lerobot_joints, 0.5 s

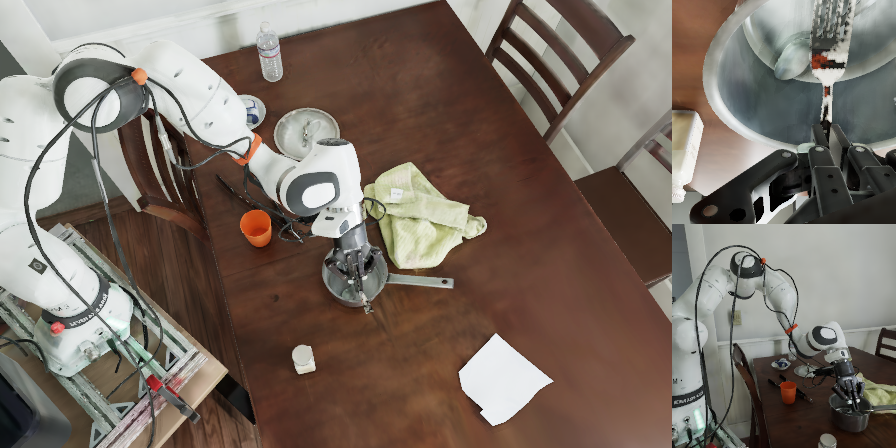R joints 10 43 -46 -117 -13 145 107, 419 -427 89, -35 -50 -79, 83 -55 -2, 9. Camera 109 -629 1123, 34 30 -89, 64 -76 0
{"j1.pos": 10.0, "j2.pos": 43.2, "j3.pos": -45.6, "j4.pos": -117.2, "j5.pos": -12.9, "j6.pos": 145.0, "j7.pos": 107.4, "grip.pos": 11}

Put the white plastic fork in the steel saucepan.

{"j1.pos": 8.2, "j2.pos": 43.3, "j3.pos": -44.1, "j4.pos": -116.9, "j5.pos": -11.5, "j6.pos": 146.4, "j7.pos": 106.7, "grip.pos": 0}
